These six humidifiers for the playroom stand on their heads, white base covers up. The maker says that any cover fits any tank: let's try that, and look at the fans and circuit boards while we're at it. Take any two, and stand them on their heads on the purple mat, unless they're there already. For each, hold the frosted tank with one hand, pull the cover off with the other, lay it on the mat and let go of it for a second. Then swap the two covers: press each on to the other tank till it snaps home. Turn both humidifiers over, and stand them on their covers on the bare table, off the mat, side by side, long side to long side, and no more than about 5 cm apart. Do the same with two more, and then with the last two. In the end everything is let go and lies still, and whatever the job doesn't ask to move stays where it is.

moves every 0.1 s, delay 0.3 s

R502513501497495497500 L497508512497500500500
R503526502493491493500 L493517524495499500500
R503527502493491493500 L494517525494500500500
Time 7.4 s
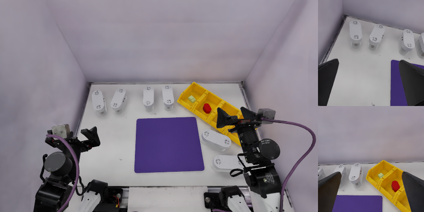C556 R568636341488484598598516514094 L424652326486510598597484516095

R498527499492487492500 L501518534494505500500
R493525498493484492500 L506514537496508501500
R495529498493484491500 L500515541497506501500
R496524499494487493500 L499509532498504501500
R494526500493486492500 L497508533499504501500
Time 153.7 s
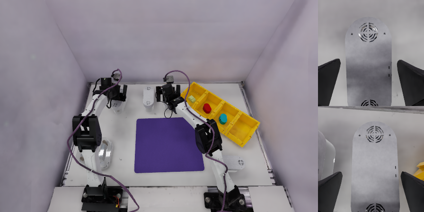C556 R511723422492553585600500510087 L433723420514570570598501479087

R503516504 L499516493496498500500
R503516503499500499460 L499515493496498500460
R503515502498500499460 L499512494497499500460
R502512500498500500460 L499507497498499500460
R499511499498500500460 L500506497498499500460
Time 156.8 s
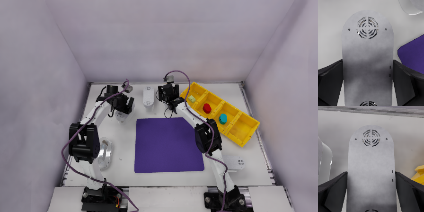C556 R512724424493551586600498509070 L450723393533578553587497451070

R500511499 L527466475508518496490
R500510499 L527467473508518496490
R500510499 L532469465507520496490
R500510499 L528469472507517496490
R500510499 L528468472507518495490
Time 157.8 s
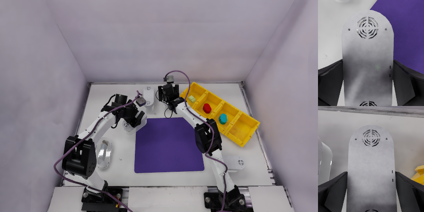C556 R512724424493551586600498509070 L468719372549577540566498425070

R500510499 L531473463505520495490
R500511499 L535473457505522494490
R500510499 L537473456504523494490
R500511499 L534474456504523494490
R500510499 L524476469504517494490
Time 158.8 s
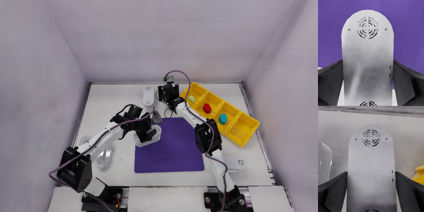C556 R512724424493551586600498509070 L487715348561577520534498406070

R500511499 L531476455502521493490
R500511499 L521477467502516493490
R500510499 L522478467502516493490
R500510499 L523478466502517493490
R500511499 L528479461502519493490
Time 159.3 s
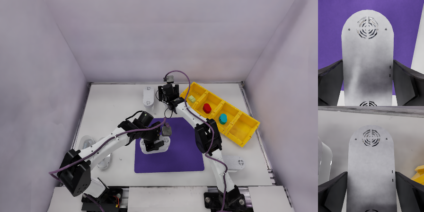C556 R512724424493551586600498509070 L500714332563577505511497401070

R500511499 L526489463501519493490
R500511499 L520498473501516493490
R500511499 L513503483501513493490
R500510499 L510507491501510493490
R500511499 L510506495501508493490
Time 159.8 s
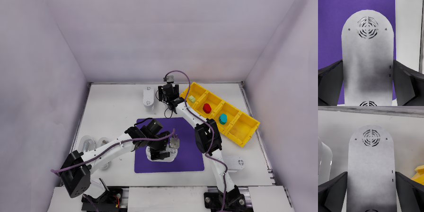C556 R512724424493551586600498509070 L507715320563577494494497400070

R500511499 L512501497501507492490
R500511499 L512498497501506491490
R500510499 L512495497501506491490
R500510499 L512494497501506491490
R500511499 L511494497501506492490
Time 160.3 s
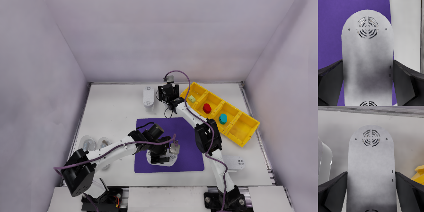C556 R512724424493551586600498509070 L507722319562578492491497400070

R500510499 L511495497501506492490
R500511499 L510496496501505492490
R500511499 L510494496500505493490
R500511499 L510492496500505493490
R500511499 L510491496500505493490
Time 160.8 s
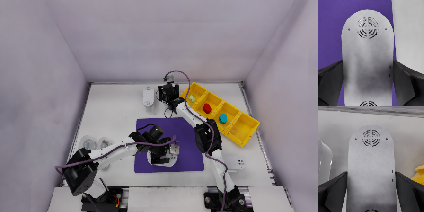C556 R512724424493551586600498509070 L507725319563577492490497400070

R500510499 L510492496500505493490
R500510499 L510491497500505493490
R500510499 L510491496500505493490
R500511499 L510492496500505493490
R500510499 L510491496500505493490
R500511499 L510492496500505493490
R500497499 L505496498500505493518
R500482499 L500500499500505493518
R498473491498492500490 L500500499500505493517
R497464483499484500490 L500497498500505494500
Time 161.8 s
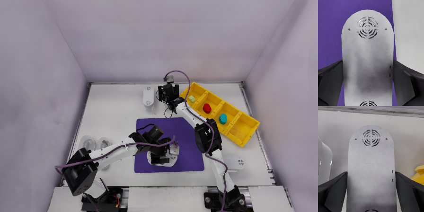C556 R512724424493551586600498509070 L507725319563577492490498400070

R495463470500477500490 L502483499500505494500
R493461458500472500490 L502473499500504495500
R489460454501471501490 L502459498500504495500
R485459459503472502490 L502444499500503495500
R482458466505474504490 L503436500501503494500
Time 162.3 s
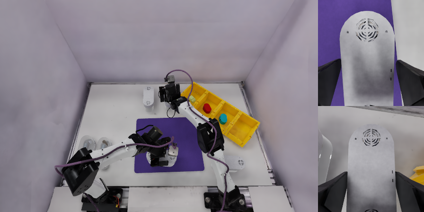C556 R514724421485554583598498520070 L507728319564576491488498401085

R482455469507475505490 L494437506500503492500
R483454468507475505490 L484445511499502491500
R486456467506477505490 L478455513497501491500
R487458464504477504490 L475463518498501490500
R487461461502477504490 L475468520498503487500
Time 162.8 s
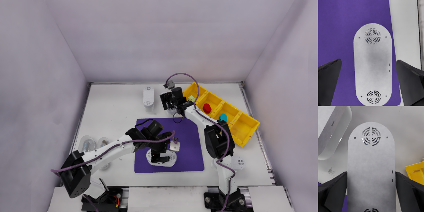C556 R512723408463558573589498546070 L508714321567574492489500401085

R486464459501477504490 L474472525499503486500
R488468464500482504490 L482474516500505487500
R490473465500483503490 L485474516501505487500
R492477467500483502490 L484476518500506486500
R493479463500481501490 L480477524500505485500
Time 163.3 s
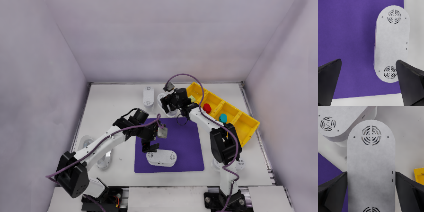C556 R509716398444554562574499567070 L495707334573568496497498400086

R495477470501485501490 L483481520500504487500
R495474470502484502490 L484483517500504487500
R494473469503483502490 L484482517500505486500
R493474464502481502490 L481481525499504484500
R495476470502485501490 L484482520500503487500
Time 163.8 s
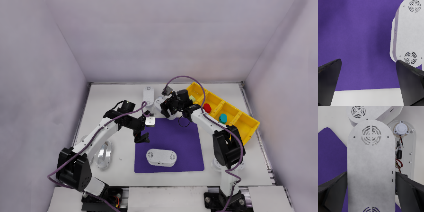C556 R506716391434555551562501578070 L488705344579561498498499400086

R494475469502484502490 L486489516500503486500
R492476467501482501490 L487495513500504485500
R490477462501480501490 L484500520500503483500
R488476460501479501490 L483511521500501483500
R485472460501478502490 L489517515501500482500
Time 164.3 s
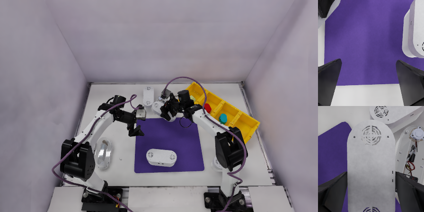C556 R504714384425554539547501588070 L480706354585553498499499400086

R484469460502477503490 L496519510502501481500
R480468458502475503490 L500525504502501481500
R477468456503473504490 L501529504502500481500
R479470460502476504490 L502522502503499483500
R483485464501478504490 L504505503504500486500
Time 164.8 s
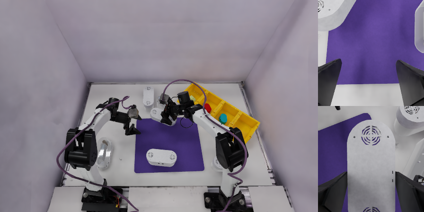C556 R502715375420556522528503596070 L474720360591542500502495400086

R488497470500480503490 L504490505504500489500
R491502475500484502490 L503482505503501490500
R492508480498488502490 L502484501501501491500
R493508483498492502490 L502485498499501492500
R494506484498494502490 L501485498499501492500
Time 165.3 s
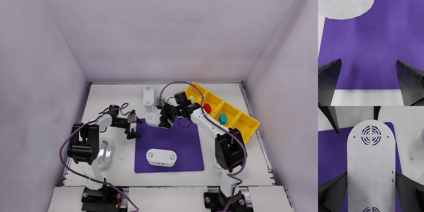C556 R498712368416554507508500600070 L474729361593536502503498400086

R494506484498495502490 L501487498499501493500
R494507484497495502490 L501489498499501495500
R494507485497495502490 L501492498500501497500
R494508485497495502490 L501494499
R494509484497495502490 L501496501
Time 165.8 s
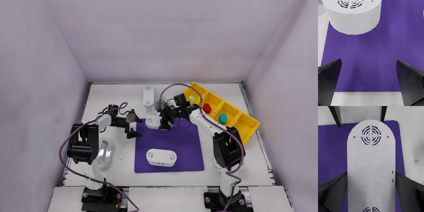C556 R498717367416554503503499600070 L474727361595530502503498400086

R495509484497496502490 L500497502
R494505485497496502490 L500497503
R494502485497496502490 L500498502
R494498485497496502490
R494498485496496502490
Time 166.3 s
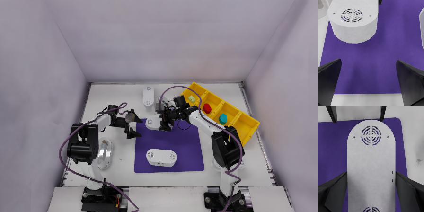C556 R498720367416554503502499600070 L475725361596528501502497400086

R495498484496496502490
R495499484496496501490
R495499485496496501490
R497498489497497501490
R500497493
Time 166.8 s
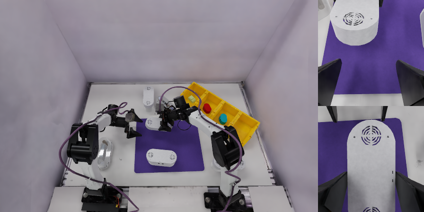C556 R497721366415553502501499600070 L475725361596528501502498400086

R502498496
R503498498
R502498500
R502497501
R501496502
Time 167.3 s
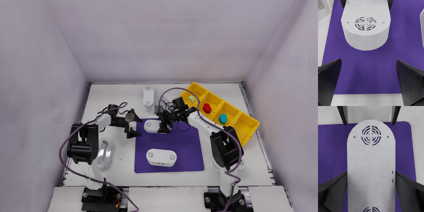C556 R496721363415552497498502600070 L475725361596528501502498400086

R500496502
R500496502
R500496501
R500496502
R500496501
R500496501
R500496501
R500496501
R499497501
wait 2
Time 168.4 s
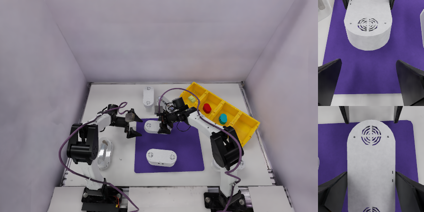C556 R496721362415552497498503600070 L474725361596528501502498400086

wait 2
R504503503
R508505504
R507508504
R507510503
R506511502
R504513501
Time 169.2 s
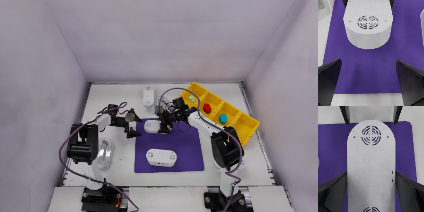C556 R496721363415552497498501600070 L474725361596528501502498400086

R503510501499500500521
R503507502499501500521
R503506502499501500520
R503507502
R503498501
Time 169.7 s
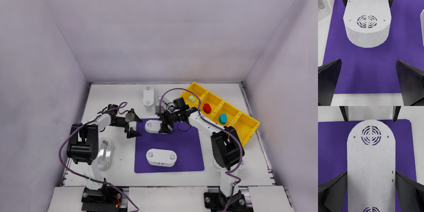C556 R497721363415552498498501600079 L474725361596528501502498400086

R503489501
R504482501499501494500
R504474502499500487500
R507479504500501482500
R512494501500501478500
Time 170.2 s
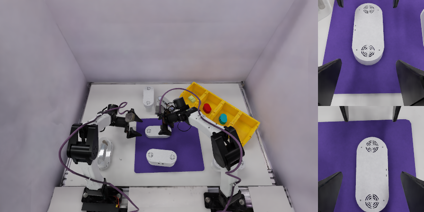C556 R497721362415553497498502600090 L474725361596528501502498400086

R516518493495501476500
R515529491493501479500
R512529495493501485500
R509529497494501489500
R506525499495501492500
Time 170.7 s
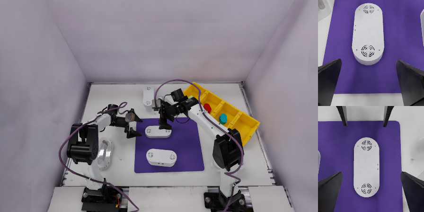C556 R498708365423564501498496600090 L474725361596528501502498400086

R504522501496501494500
R502521502497501495500
R501518502497501495500
R500511501498501497500
R499503500
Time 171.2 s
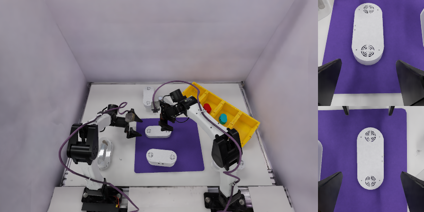C556 R500712363428570499498499600090 L474725361596528501502498400086

R499497500
R500496501
R500496501
R500496501
R500496501
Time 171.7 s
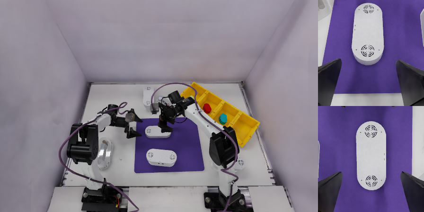C556 R501716364431573498499502600090 L474725361596528501502498400086

R500496501
R499496501
R500496501
R499496501
R500497501
R499497500
R500497500
R499497500
R499497500
R499497500
R499497500
R498508500501500502500
R497518500501499504500
R496529499500499505500
R496537496498499506500
R495539496498499506500
R494540498499499507500
R494537499499500505500
R494537499499500504500
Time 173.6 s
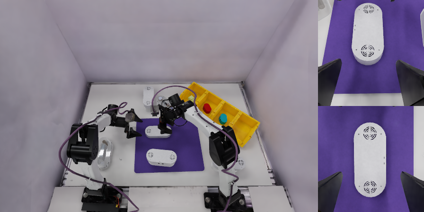C556 R499722363428570498498500600090 L474725361596528501502498400086

R493538499
R493543497496500500500
R495545495495499499500 L502487508496498499500
R497546492494499498500 L503475516493496498500
R499540489494499498500 L503474517494496498500
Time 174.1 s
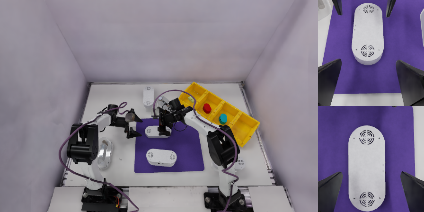C556 R497728365424565501498496600090 L474725361596528501502498400086

R499534488494499498500 L506471530494495497500
R500532489494499498500 L508474537493495496500
R500532489494499498500 L510474547492494496500
R501533488493499497500 L509483540494495496500
R501533487493499497500 L510489539491495496500
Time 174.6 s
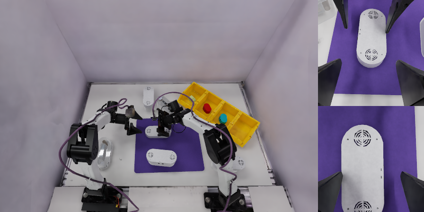C556 R495734366423564502499495600090 L475720365596528503506491401086

R502533486493499497500 L512491539490495496500
R502534486493499497500 L514486549490495495500
R502534486493499496500 L512488540493496496500
R502534486493499496492 L512488540493496496500
R503534486492499496492 L512488541492496496500
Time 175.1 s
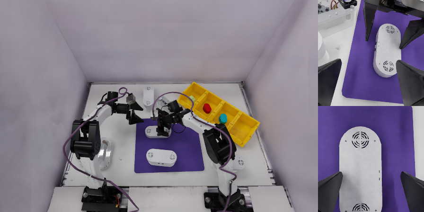C556 R495734367422563503499495600090 L477713381596525509514480403086

R503534486492499496494 L514486549492495496500
R504534487493499496500 L512490539494496496500
R504533487493499496460 L512491538492496497500
R504533487493499496460 L512492539492496497500
R505533489494500495460 L513490543493495497500
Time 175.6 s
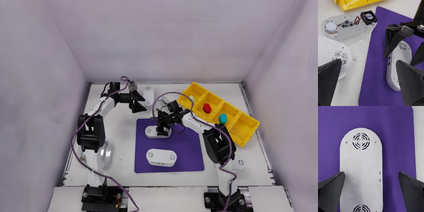C556 R494734367422563502499495600083 L480709395597522512518471406086

R507530495497501494460 L511495536492495498500
R508530495498501493460 L509499524493496499500
R509529494497501493475 L508504522495497499500
R510530493497501492500 L507508519496497499500
R510529493497501492500 L507511519496497499500
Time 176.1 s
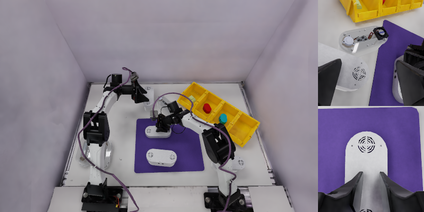C556 R493734365420560499498498600000 L482705408597519515522461410086

R510529493497501492500 L507512518497497499500
R510529493497501492500 L507509519499497500500
R510529492496500492500 L507506519501497500500
R510529492496500492500 L507504519502497500500
R510529492497500492500 L506505517
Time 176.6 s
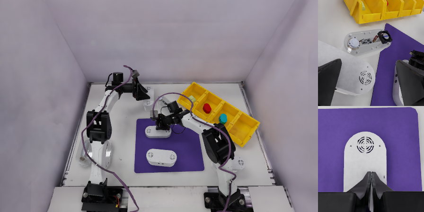C556 R493734365420560499498498600000 L483707411597519516523454414086

R510529493497501492500 L506506515502498499500
R510529493497501492500 L506505513503498500500
R510529493497501492500 L505504511503499500500
R510529493496501492500 L505502510504499500500
R510529492496500492500 L505503510504499500500
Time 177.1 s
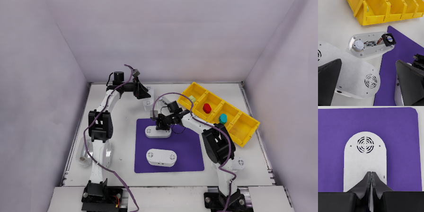C556 R493734365420560499498498600000 L484708414597519517524451416086

R509529492496500492500 L505503509503499500500
R510529492497501492500 L504503508503499500500
R510529493497501492500 L503501506
R510529493497501492500 L501499504
R510529492496500492500 L500497502
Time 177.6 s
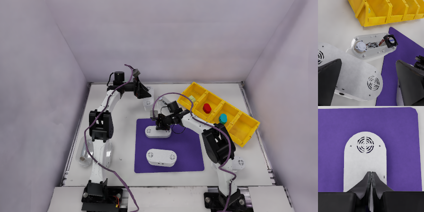C556 R493734365420560499498498600000 L484709416597519518525452416086

R510529492496500492500 L499498501
R510529492496500492500
R510529493497501492500
R510529493497501492500
R508520495498500494500
